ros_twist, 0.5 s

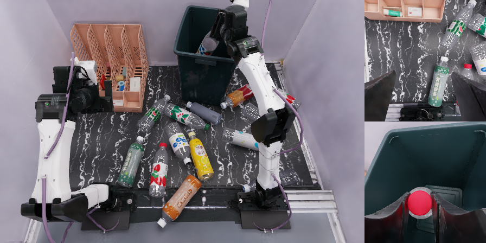R 577 -126 386, 96 10 -25, 3 -96 -27, 30. L 265 303 320, 71 -1 -71, 1 -100 2, 88. Camera -178 13 947, 51 0 -86, 0 -100 0

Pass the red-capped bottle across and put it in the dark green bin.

right_twist: {linear: {x: -0.013, y: 0.023, z: -0.189}, angular: {x: -0.26, y: 0.51, z: 0.60}}
right_gripper: {position: 0.000}
left_twist: {linear: {x: -0.001, y: 0.001, z: 0.000}, angular: {x: 0.00, y: 0.00, z: 0.00}}
left_gripper: {position: 0.088}
